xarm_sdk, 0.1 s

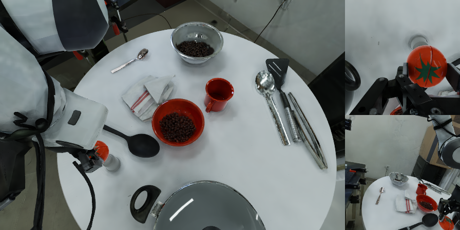R 601 -317 161, 2 0 -100, -97 26 -2, 52. Camera 812 -285 579, -30 34 -89, 75 67 0
arm.set_servo_cartesian([600.7, -317.1, 160.8, -179.0, 0.3, -105.0])
arm.set_gripper_position(532)

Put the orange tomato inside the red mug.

arm.set_servo_cartesian([601.0, -285.0, 166.9, -180.1, 0.0, -110.0])
arm.set_gripper_position(123)
